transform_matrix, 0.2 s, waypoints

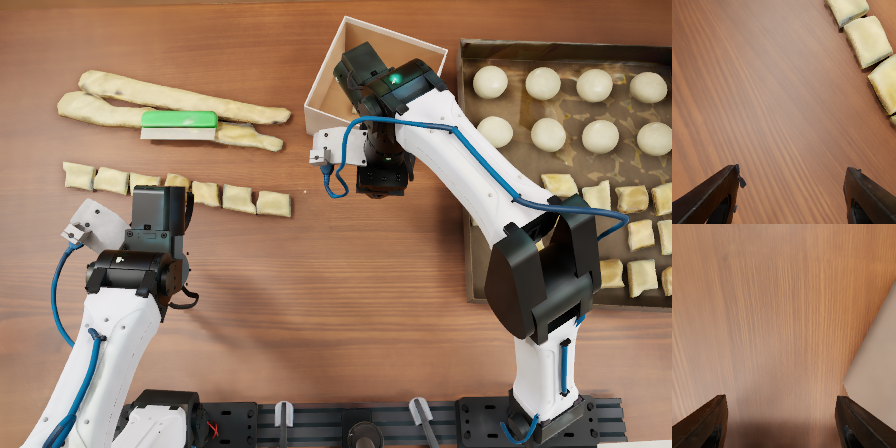R 358 -35 118, 0 6 -100, 100 -7 -1, 55. L 243 329 126, 32 55 -77, 85 -53 -2, 52. Camera 38 27 919, 29 0 -96, -2 -100 -1
right matrix: 0.069 0.998 -0.003 0.358 0.996 -0.069 0.063 -0.035 0.063 -0.008 -0.998 0.118; gripper: 0.055
left matrix: 0.420 0.848 0.322 0.243 0.649 -0.529 0.547 0.329 0.634 -0.020 -0.773 0.126; gripper: 0.052

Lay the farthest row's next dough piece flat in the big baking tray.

right matrix: 0.074 0.996 0.048 0.359 0.996 -0.076 0.050 0.035 0.053 0.044 -0.998 0.098; gripper: 0.057
left matrix: 0.423 0.845 0.327 0.243 0.648 -0.535 0.542 0.330 0.633 -0.017 -0.774 0.125; gripper: 0.053
